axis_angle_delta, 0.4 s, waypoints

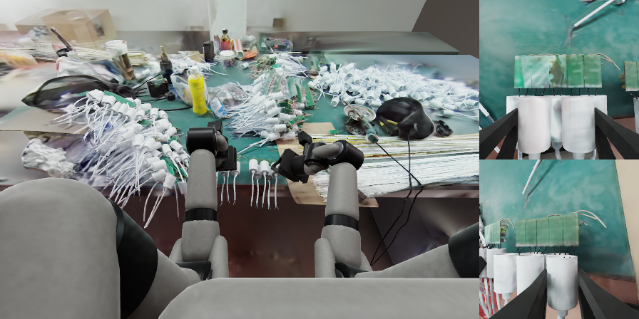R 568 -57 70, 51 52 -69, -4 -79 -62, 26. L 581 113 79, 53 -17 -83, -5 -98 17, 62. Base. Camera 64 60 623, 70 0 -71, 0 -100 0

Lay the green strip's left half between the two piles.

right position: 0.0 -0.1 0.4; rotation: 0.80 -0.52 0.30 0.7; gripper: 0.0
left position: 0.0 0.1 0.0; rotation: -0.12 -0.33 -0.94 0.1; gripper: 2.2
base: 0.0 0.0 0.0
